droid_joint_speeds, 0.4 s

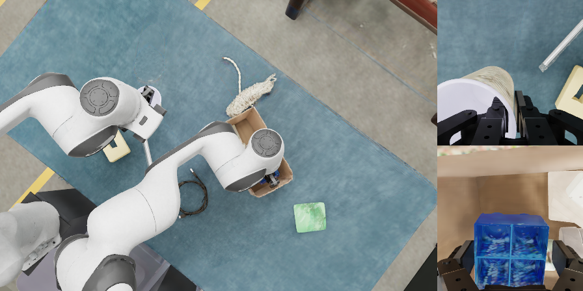R joints 66 53 -64 -110 46 123 139, 587 -189 72, -7 -18 -98, 38 90 -19, 68. L joints -4 -10 -6 -136 1 131 32, 488 165 259, 9 1 -100, -99 -5 -9, 7. Camera 489 -91 1307, 5 4 -100, 64 -77 0

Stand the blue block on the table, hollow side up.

[0.02, 0.07, -0.02, 0.04, -0.06, -0.05, 0.05, 0.20, 0.00, 0.00, 0.00, 0.00, 0.00, 0.00, 0.00, 0.92]
